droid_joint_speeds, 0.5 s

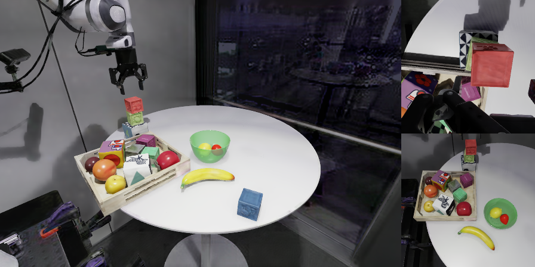R joints 11 13 18 -105 -4 118 122, 545 289 220, 1 0 -100, 100 2 1, 76. Camera 194 -491 457, 60 64 -47, 73 -69 -1

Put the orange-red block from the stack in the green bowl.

[0.01, 0.01, -0.01, 0.00, 0.00, 0.01, 0.00, 0.08]
